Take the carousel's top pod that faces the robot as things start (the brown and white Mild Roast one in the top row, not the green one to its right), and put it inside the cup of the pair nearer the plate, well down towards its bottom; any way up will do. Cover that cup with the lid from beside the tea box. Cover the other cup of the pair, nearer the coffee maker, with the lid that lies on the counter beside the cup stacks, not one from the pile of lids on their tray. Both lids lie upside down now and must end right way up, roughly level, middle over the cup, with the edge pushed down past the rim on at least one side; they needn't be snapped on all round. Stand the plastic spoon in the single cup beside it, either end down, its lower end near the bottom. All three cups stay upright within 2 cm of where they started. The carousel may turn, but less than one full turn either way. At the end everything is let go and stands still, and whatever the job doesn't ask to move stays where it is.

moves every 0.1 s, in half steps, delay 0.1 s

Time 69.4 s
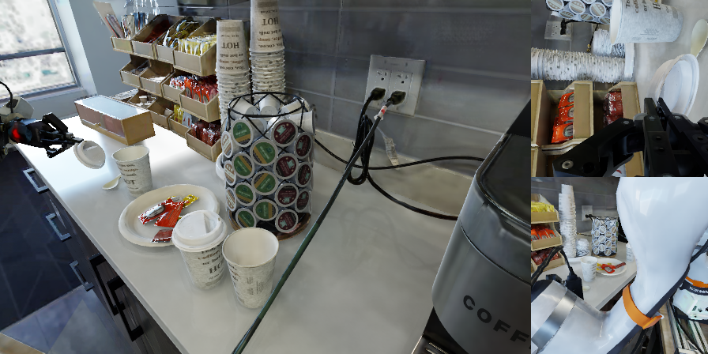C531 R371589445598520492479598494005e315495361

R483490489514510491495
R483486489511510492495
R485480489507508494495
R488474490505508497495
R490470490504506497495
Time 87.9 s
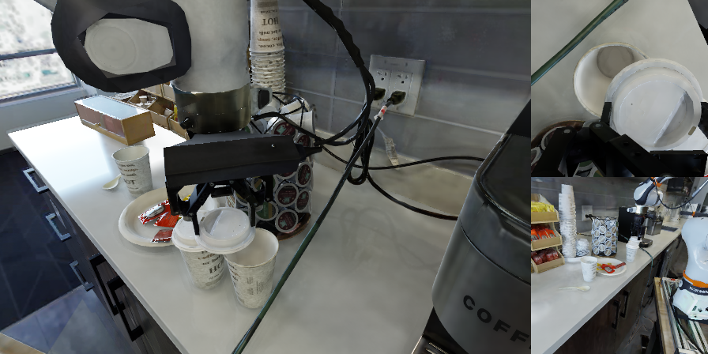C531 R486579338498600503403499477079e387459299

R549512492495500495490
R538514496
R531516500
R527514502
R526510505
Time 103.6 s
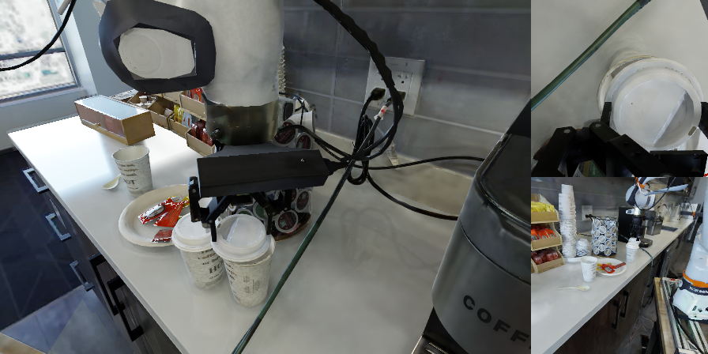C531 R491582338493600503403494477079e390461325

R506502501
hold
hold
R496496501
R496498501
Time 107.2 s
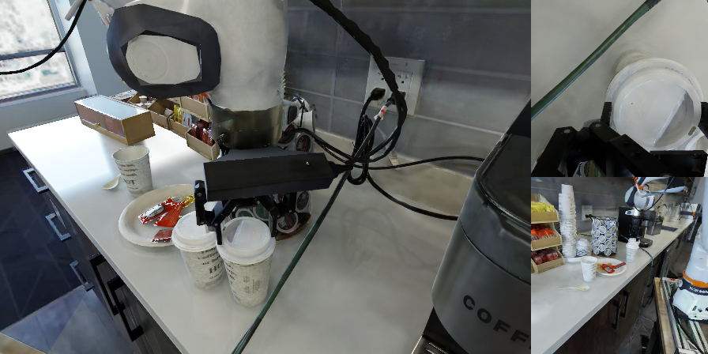C531 R493584338494600503403495477079e391462326

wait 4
R498500500
R498504500
R496506501
R496508501
R496510501
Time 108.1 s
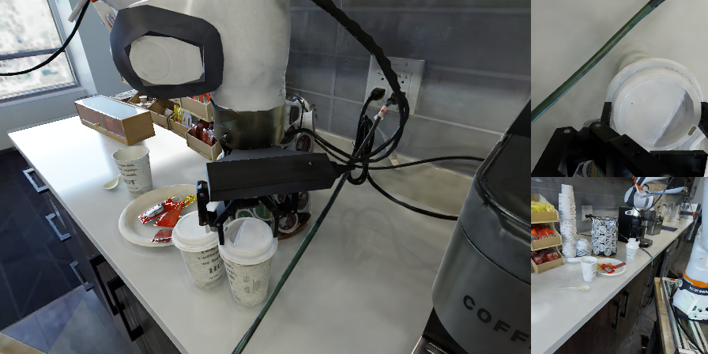C531 R493584338494600503403495477079e392463327

R496512501
R498512500
R498512500
R498510500
R500506500
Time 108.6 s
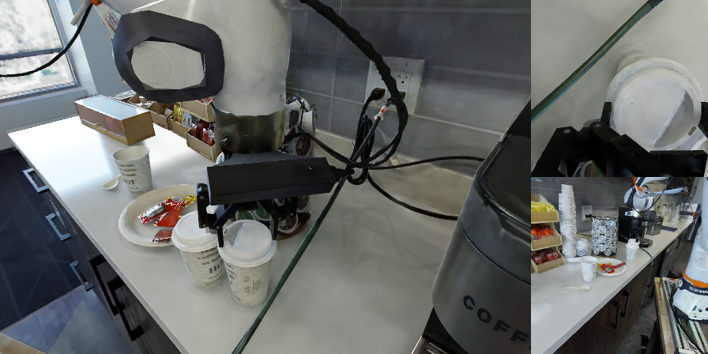C531 R493585338493600503403494477079e392463328

R500504500500500500514
R500504500502500500511
R500504500500500500511
R500504500500500500505
hold
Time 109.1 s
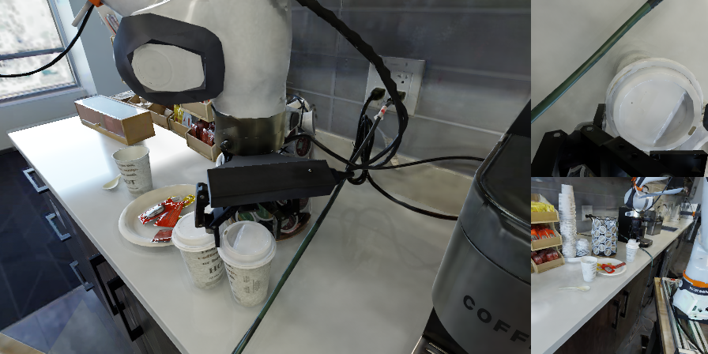C531 R493586338493600503403494477089e392463328

hold
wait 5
R500480500
R500462500500500498500
R500436500496500491500
R495412497493500487500
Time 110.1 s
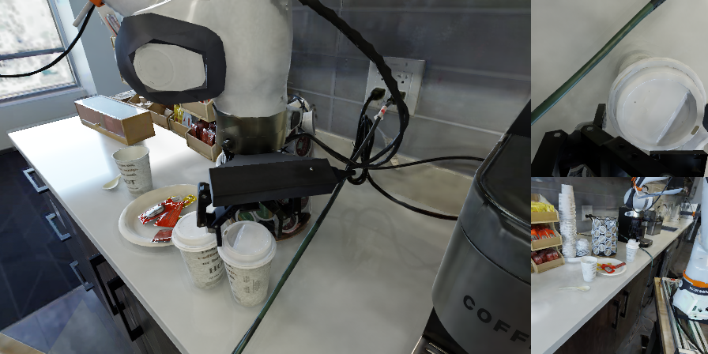C531 R494585338494600503403495477089e392463327

R489422498496502489500
R484444501498502492500
R477472499
R474492493
R476500493
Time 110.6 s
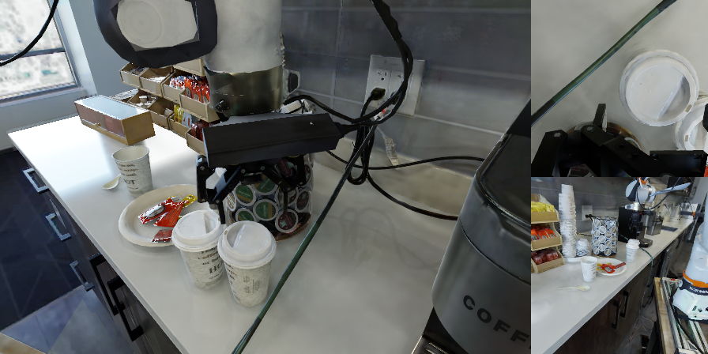C531 R496575339501600502403501476089e387460322

R478500492
R483496495
R489494498
R494492499
R498494498
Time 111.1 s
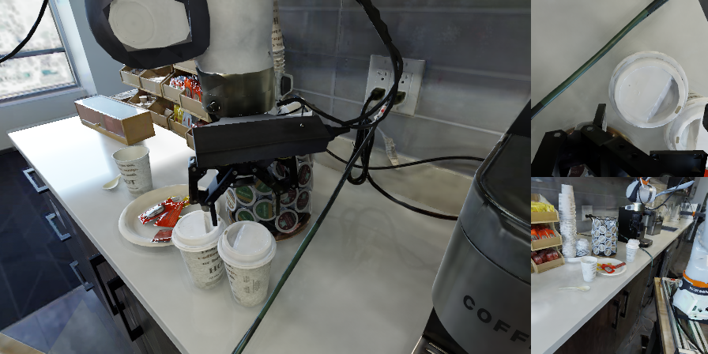C531 R493575338500600500403500477089e386459320

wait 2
R504502499
R504502501
R504502501
R504502501
R504502499
R504502499
R504502499
R478504513496502501500
R452504526494504499500
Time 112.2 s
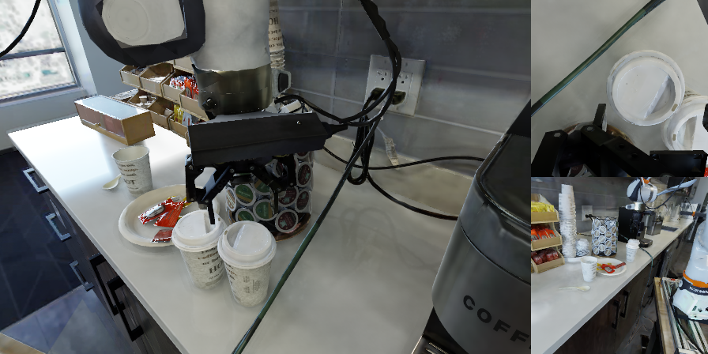C531 R493574338500600500403500477089e385459319

R427504542494506499500
R411500553496506499500
R404496559500506500500
R404492559500506500500
R408490560500508500500
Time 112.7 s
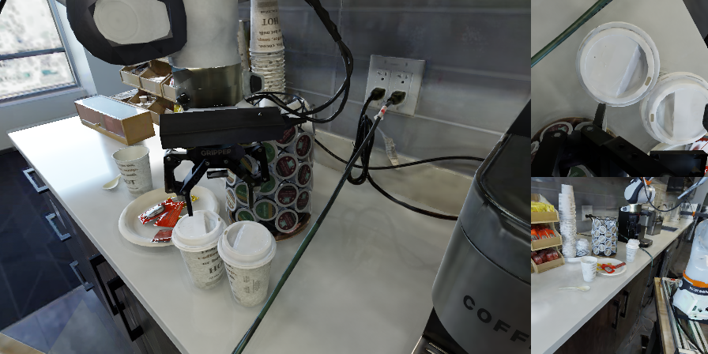C531 R482576346500600493402498480089e381457315

R410488560500508498500
R413488561498508500472
R414490559496508501472
R416490558494508501474
R418490558493508504484
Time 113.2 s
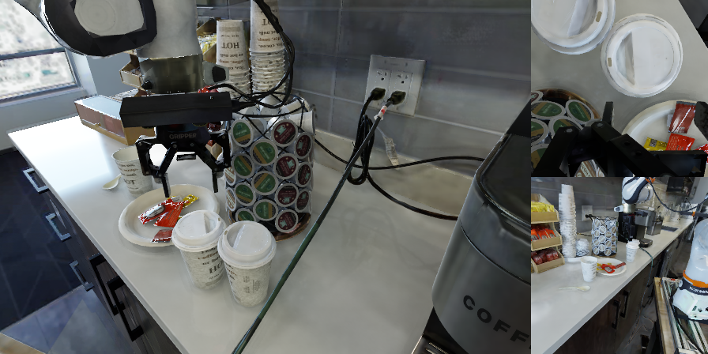C531 R467576360501600491401500485067e375456310

R420488558493508504494
R422488557493508504500
R426488556491510504500
R426488556490510502500
R430488558488510502500
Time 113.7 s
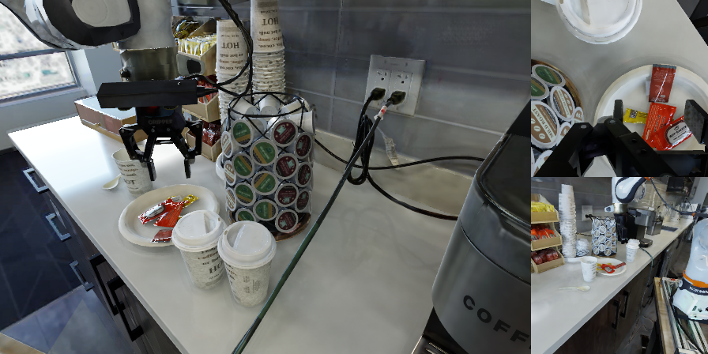C531 R455575373501599488401500489061e374455311

R435486561488508502500
R440486564488508502500
R445488567487510505500
R447492570487510505500
R448496574487512505500
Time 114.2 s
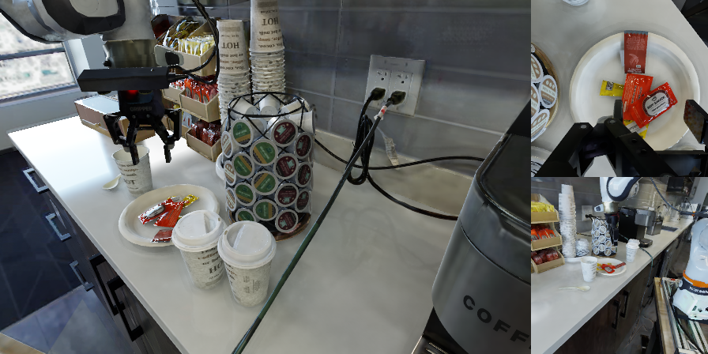C531 R442574388502599484400501493061e372456316

R449498578487512505500
R449500580485512507500
R450502582485512507500
R450502584485512507500
R450504584485510507500
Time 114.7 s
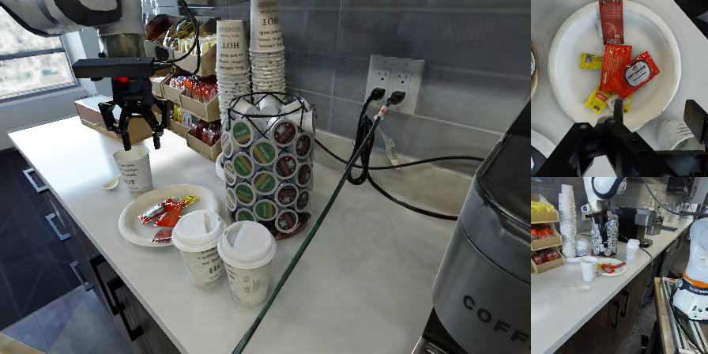C531 R433574401501598479400501497061e373457324

R448506584485510507500
R448508584485510507500
R449508586485512507500
R447512587485512507500
R447514587485512507500
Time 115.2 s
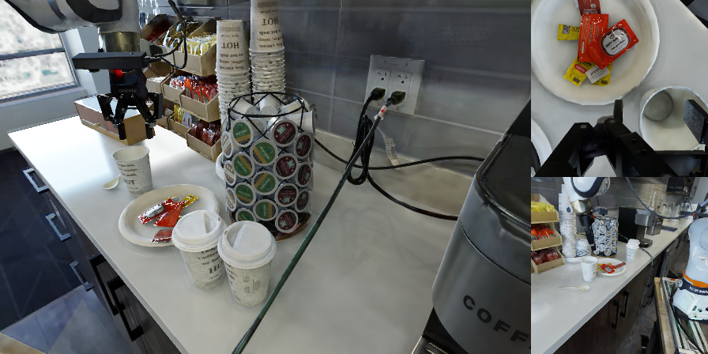C531 R424574416500597475400501502061e373460336

R446518585485512507500
R446520585485510507500
R444524585485510507500
R444528583485510507500
R441536580485512507500
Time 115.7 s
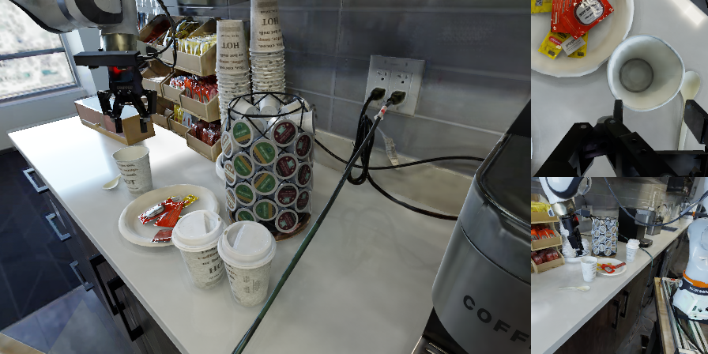C531 R414577433499595470400501507060e372467350

R442542575485512507500
R440554566485510507500
R441562557485510507500
R455548538487508507500
R460550523487508507500
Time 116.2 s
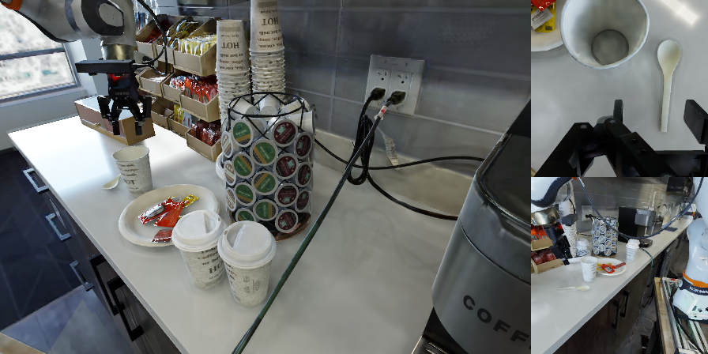C531 R405585444498594466401502511060e371475361

R464548512489508506500
R462546504489508508500
R463544500491508508500
R467540497491506508500
R472534496493506508500
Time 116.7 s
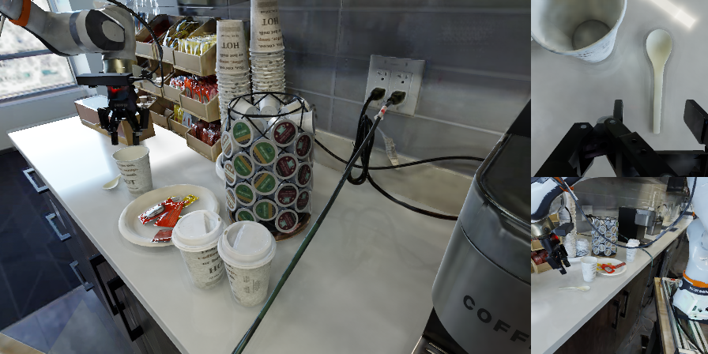C531 R401593446497593462401503513060e371480367

R475530497495504507500
R477528497497504507500
R477528499497504507500
R477528497497506507500
R476530495497506507500
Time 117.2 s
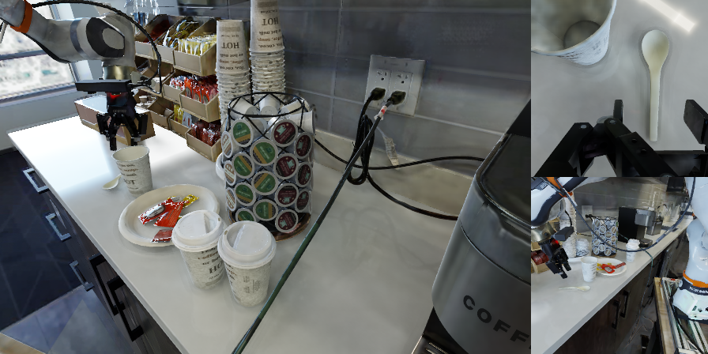C531 R399597445497592460401503514060e370482368

R479526496497504507500
R481522496499504506500
R483516497499504506500
R483514497499504506500
R483512495499504506500
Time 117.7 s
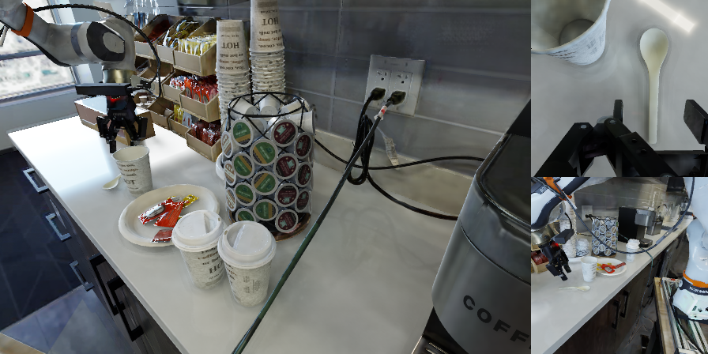C531 R399599445497592460401503514060e370483369

R483512495499504506500
R485512495499504506500
R491508496
R495506497
hold
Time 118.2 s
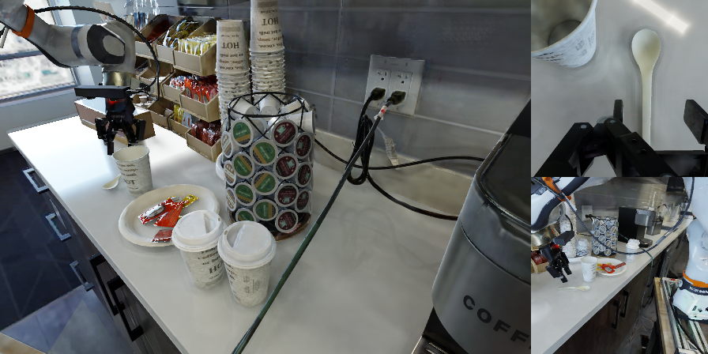C531 R396600445494591460401500516060e370483369

hold
hold
hold
hold
hold
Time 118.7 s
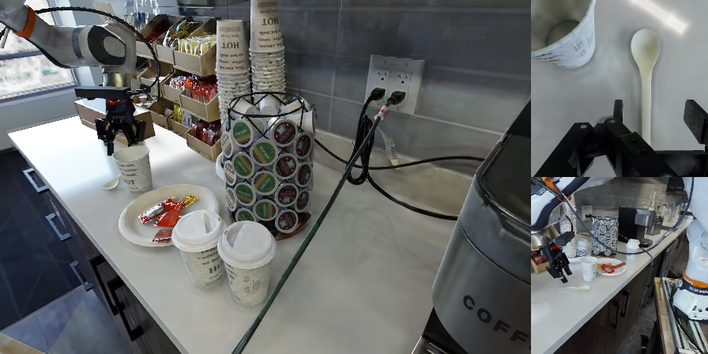C531 R396601444493591460401500516060e370483369

hold
hold
R500514500500500500468
R500532500500500500468
R498548500500500500471
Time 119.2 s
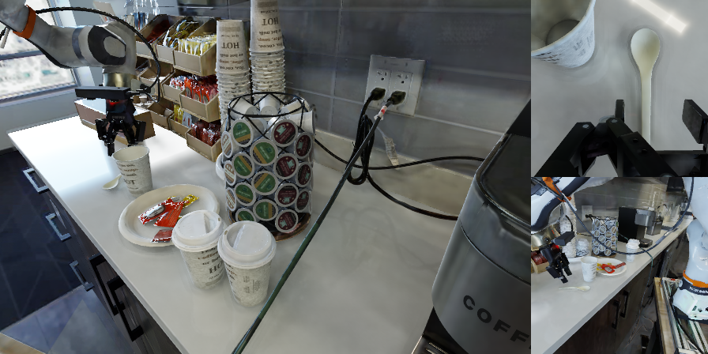C531 R396601445493591460401500517053e370484370

R498560500498500500481
R500548500498500500491
R500532502
R503524504
R503520505
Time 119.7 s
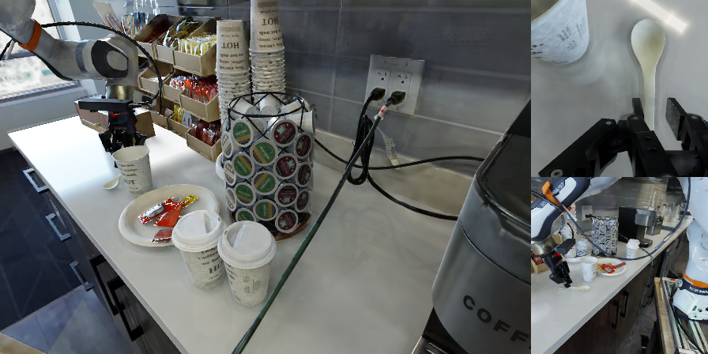C531 R396609444493591460401500517029e371486372

R503520505
R501522504
R501520504
R501520504
R503514504
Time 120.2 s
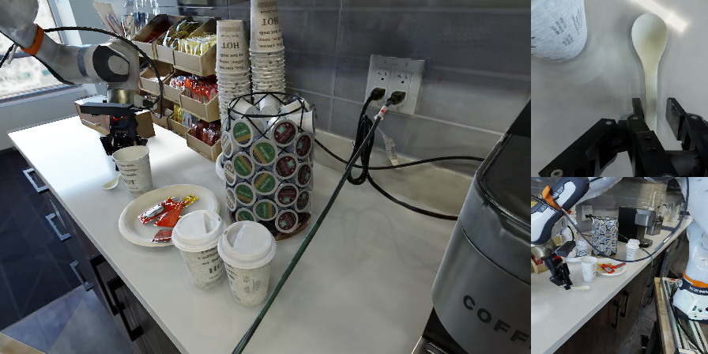C531 R396612444493591460401500517029e371487373

R503510504
R503506504500500500472
R503506504500500500472
R503504504500498500475
R503504504500498500484
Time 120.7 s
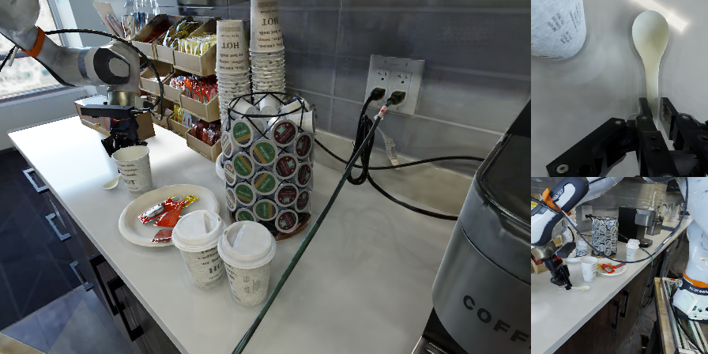C531 R396613444493591460401500517013e371488373

R501504504500498500491
R501504504500498500491
R501504504500498500491
R501504504
R501504504
R501504504
R500502502
R502480500
R502456498
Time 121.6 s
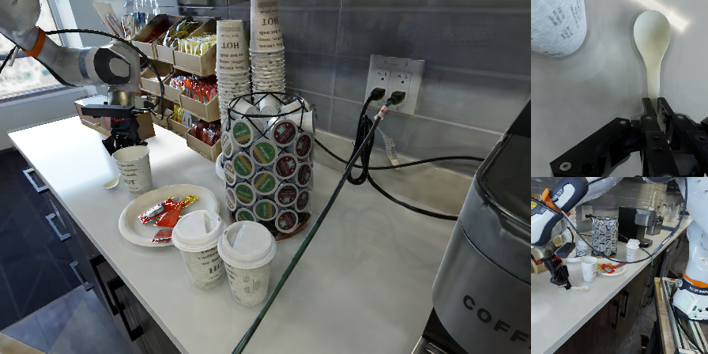C531 R396613445493591460401499516010e371488373

R498432492
R494408483
R489390470508496500491
R485378458519494502491
R483378446531490502491
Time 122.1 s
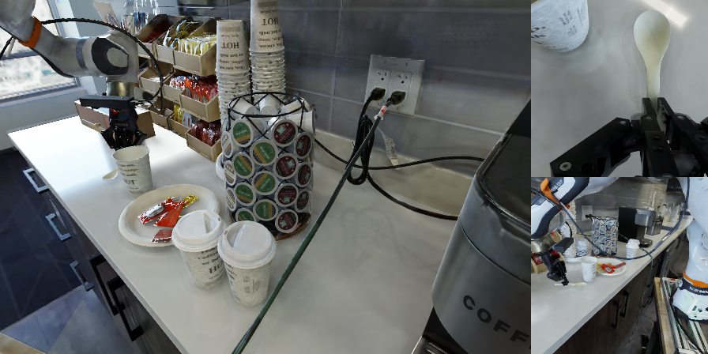C531 R396605448493593463401499515010e371485370

R481386439543486501491
R481394430547484502491
R480398423550484504491
R479402421552484505491
R481406420552484505491
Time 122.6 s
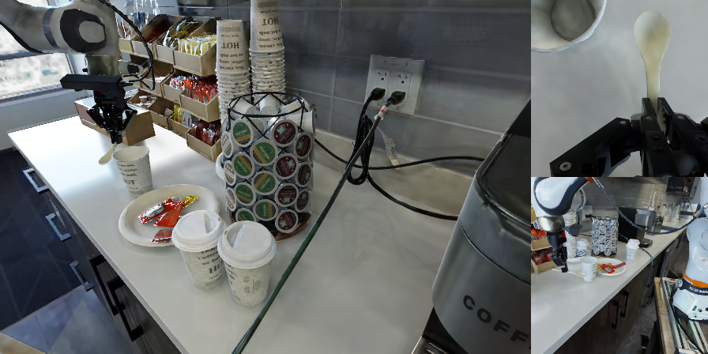C531 R395587446494600492400495504010e369467349

R489408419553484507491
R493410420553484507491
R500412422555484507491
R505414425554484505491
R513420426554482505491
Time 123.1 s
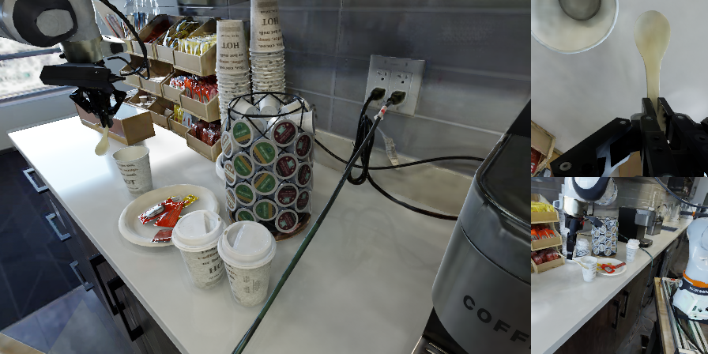C531 R396573441491597521401492493010e368457327

R518424429554482505491
R524434432554482505491
R528442437554482505491
R527456443550482506491
R522468450546482507491
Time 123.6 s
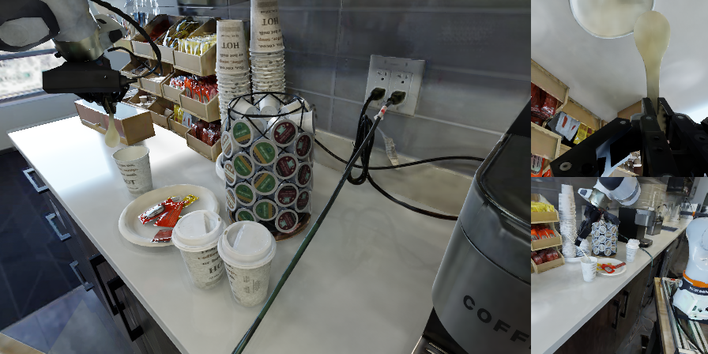C531 R406561433487585551402495482010e370455307

R514476460540484506491
R496482470528488506491
R489484476524490505491
R486486481522490506491
R488488482522490506491
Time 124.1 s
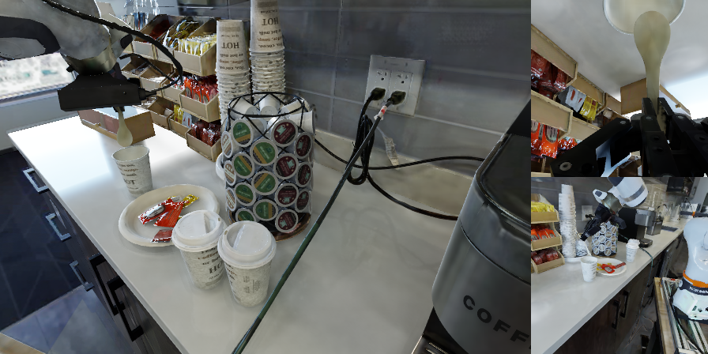C531 R413559429482574564403499475010e376456298

R492488481522490506491
R492488481522492506491
R488486482522492508491
R486486482522492508491
R481488486518492506491
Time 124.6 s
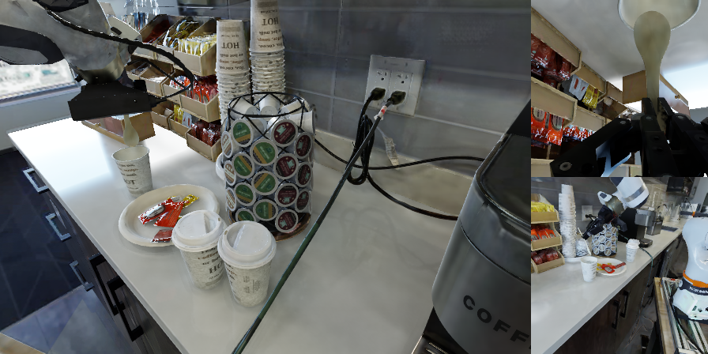C531 R417558427480568571404501472010e381458294

R475488489514494507491
R470490492509494506491
R468492494508494507491
R470492494508494507491
R472494494508496507491
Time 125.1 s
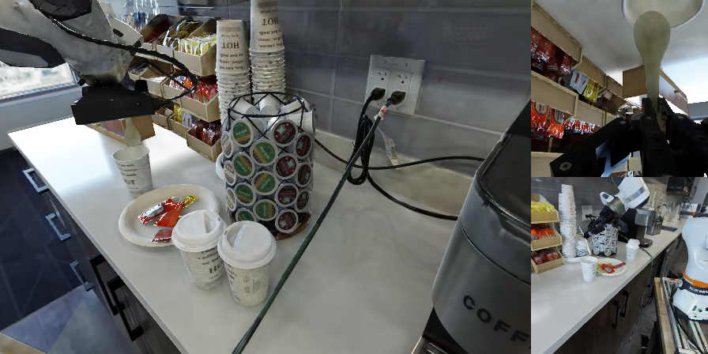C531 R417558426479566572404502471010e383459292

R476492493508496507491
R484490493507498505491
R493490495
R498492498
hold
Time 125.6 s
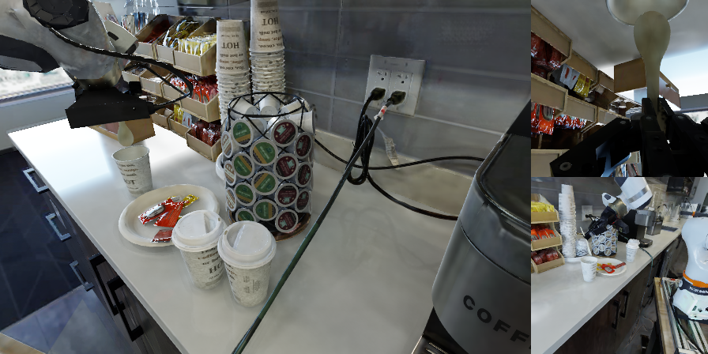C531 R414557425475563574405500469010e385460288

R505502503
R505504503
R505506503
R505506503
R504506501
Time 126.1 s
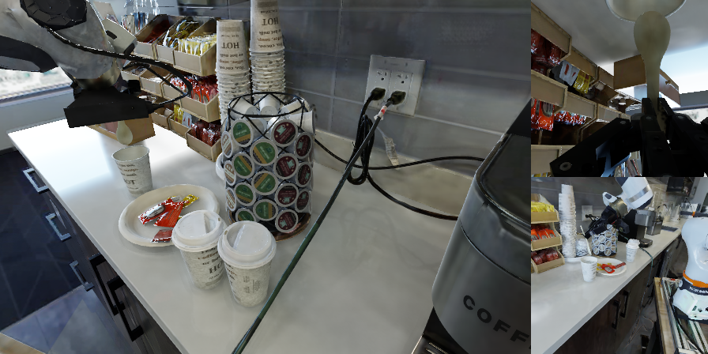C531 R414556425475562575405500469010e385461287

R504506501
R504506501
R504504501
R504500501
R505498503
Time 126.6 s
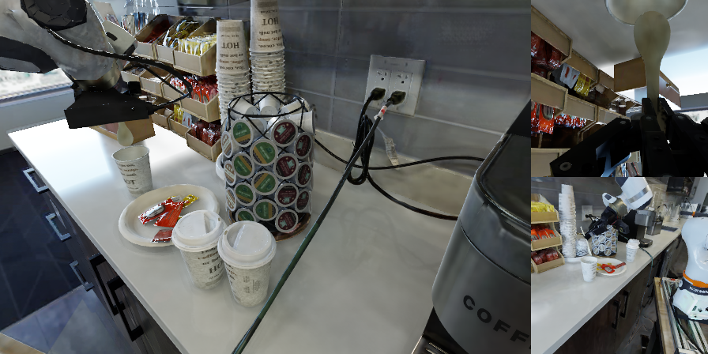C531 R414557425476563574405500469010e385460288

R505496503
R503494504
R502496502
hold
hold
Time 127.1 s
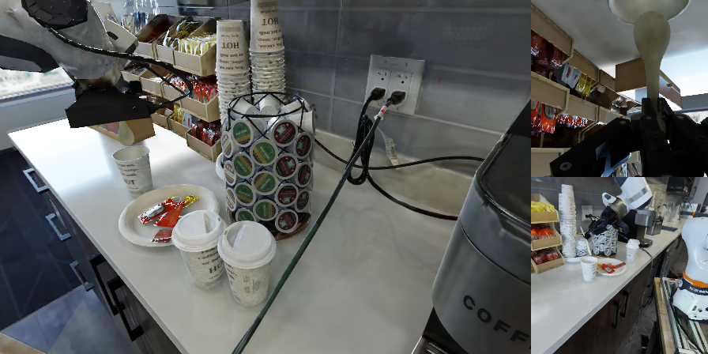C531 R414557425476563574405500469010e385460288

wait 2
R498524500
R498546500
R498568500
R500580500
R500582502
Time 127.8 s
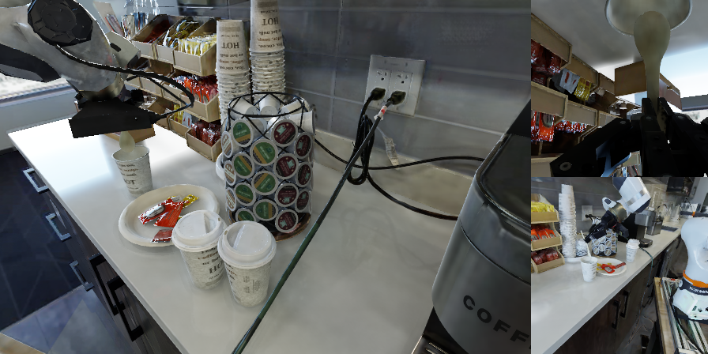C531 R414563425476562575405499469010e388461291

R503580504
R503576505
R505574505
R505564505
R505556505
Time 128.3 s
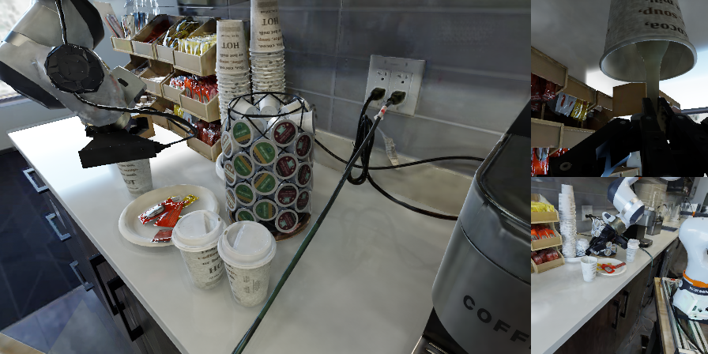C531 R413578425475562574405499469010e395462300

R506546507
R508540507
R507526505
R507514505
R505506505500500498514
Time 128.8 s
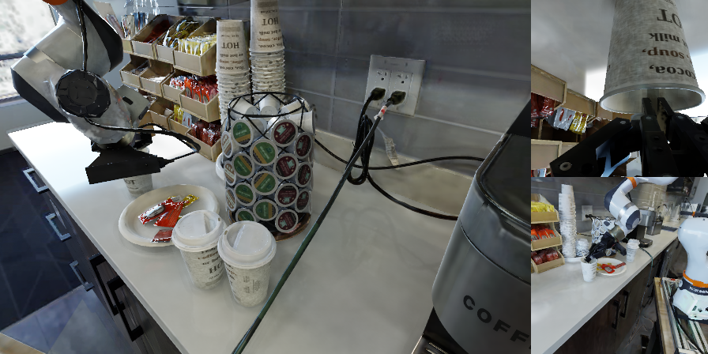C531 R413586425475563574405499469010e399463307

R505502503500500498513
R505502503500500498513
R504502501
R502502502
hold
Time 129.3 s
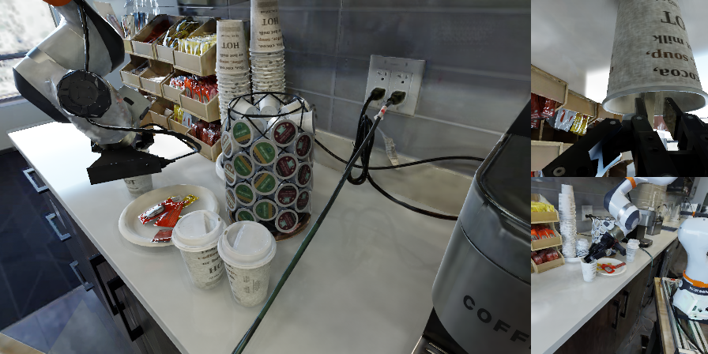C531 R414586425476563574405500469023e399464307

hold
hold
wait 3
R504488489
R507478476
R511464463
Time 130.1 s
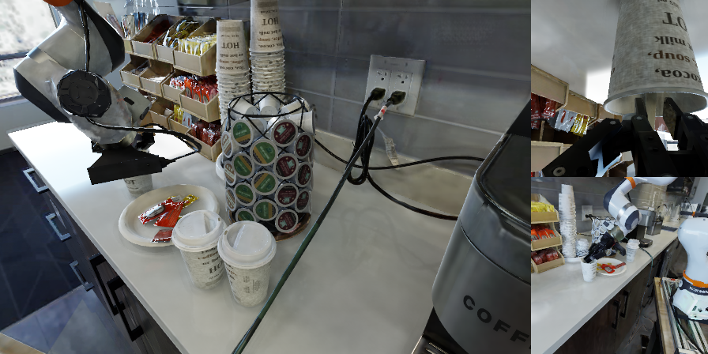C531 R415586425477563574405501469023e399464306

R508458451
R501450447499498504540
R493442446497498507540
R486436452498498509540
R480434453498496509540
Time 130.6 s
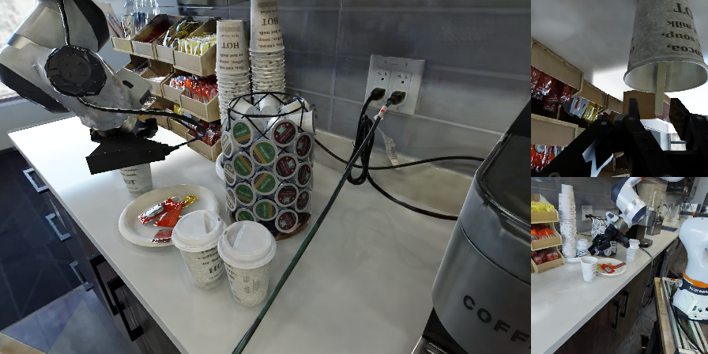C531 R421574419480563575404504471044e392462294

R476434454498496509540
R472438453496496511536
R467464458494496511527
R462492465494496511517
R459516472492496512508
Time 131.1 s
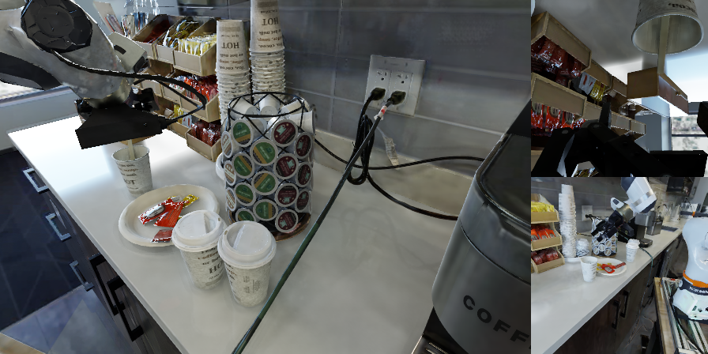C531 R424560416481561577404506471085e384462283

R456528477490494510500
R459532478490494510500
R461530480490494510500
R470526482489496508500
R483518487493498506500
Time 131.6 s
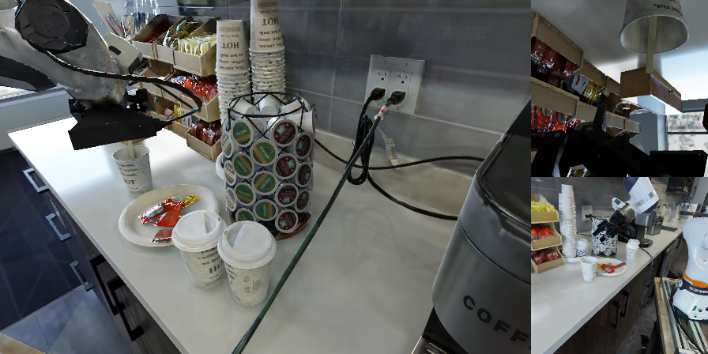C531 R420561414477561576405503469089e383462281

R494510493
R500506498
R504504501
R504502501
R503500504
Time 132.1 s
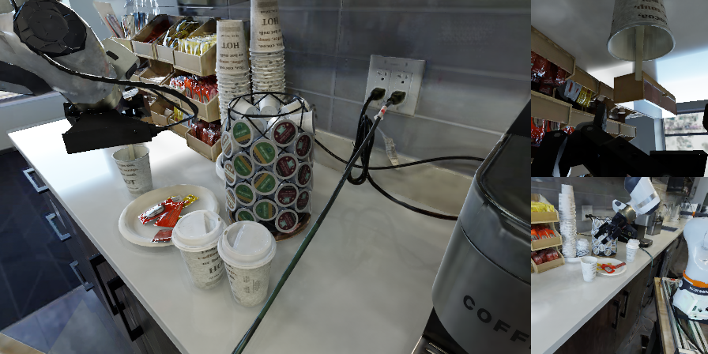C531 R418563412476563574405500469089e382462281

R503498504
R503498504
R505496503
R505496503
R505496503
R503498504
hold
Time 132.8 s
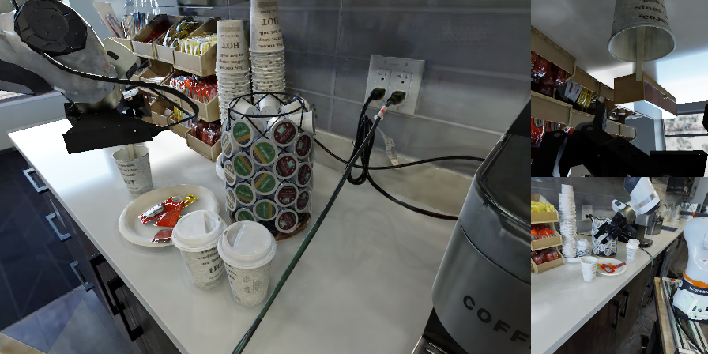C531 R418563412476563574405500469089e382462281

hold
hold
hold
hold
hold
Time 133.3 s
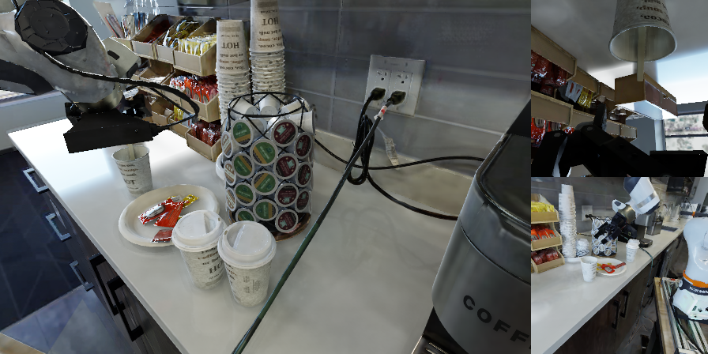C531 R418563412476563574405500469089e382462281

hold
hold
hold
hold
hold
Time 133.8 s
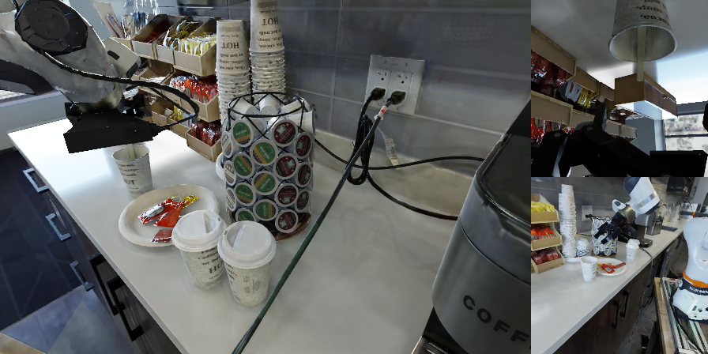C531 R418563412476563574405500469089e382462281

hold
hold
hold
hold
hold
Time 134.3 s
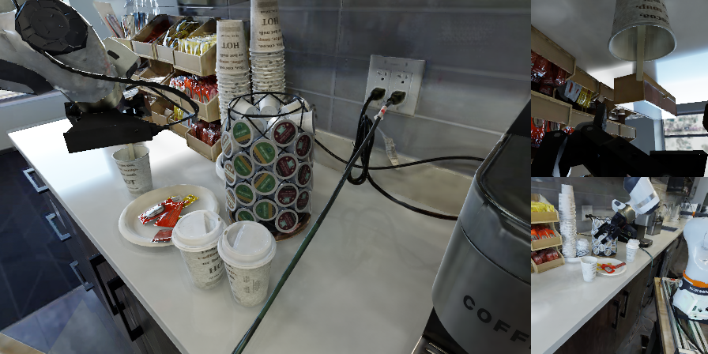C531 R418563413476563574405500468089e382462281

done
